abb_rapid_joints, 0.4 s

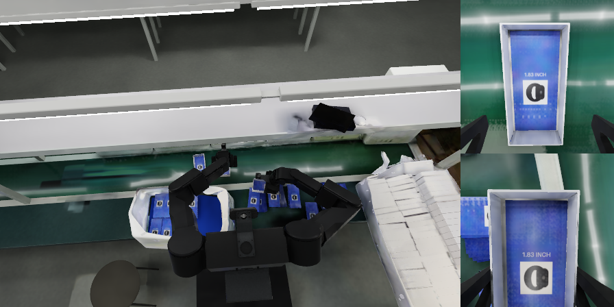R joints -42 48 62 -103 -57 29 65, 362 -164 111, 9 35 -93, 97 -22 1, 69. L joints 55 -11 -74 68 63 51 -69, 537 52 63, 20 -2 -98, -4 -100 1, 99. Camera -136 45 1374, 49 -2 -87, -8 -100 -2
T_ROB_R: MoveAbsJ [-42.3,48.1,62.1,-103.2,-56.6,29.3,65.5], vmax, fine, tool0;
T_ROB_R: g_MoveTo 68.7;
T_ROB_L: MoveAbsJ [55.5,-11.0,-73.9,67.9,62.9,51.5,-69.2], vmax, fine, tool0;
T_ROB_L: g_MoveTo 99.2;

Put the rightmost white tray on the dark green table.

T_ROB_R: MoveAbsJ [-41.9,52.4,64.0,-106.5,-54.7,40.7,62.3], vmax, fine, tool0;
T_ROB_R: g_MoveTo 66.4;
T_ROB_L: MoveAbsJ [55.7,-11.1,-74.2,68.0,63.4,51.9,-69.2], vmax, fine, tool0;
